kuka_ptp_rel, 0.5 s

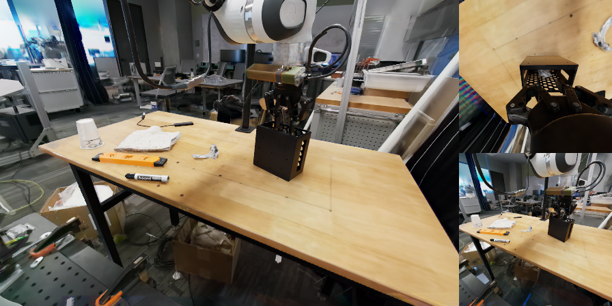R joints -20 22 -2 -101 2 129 -5, 633 -252 136, 11 -3 -99, 32 95 0, 47. Camera 68 -374 322, 79 42 -44, 48 -88 3

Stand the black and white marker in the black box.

PTP_REL {A1 1.26, A2 0.29, A3 -0.13, A4 6.16, A5 0.11, A6 -17.35, A7 11.22}
GRIP(46.9)
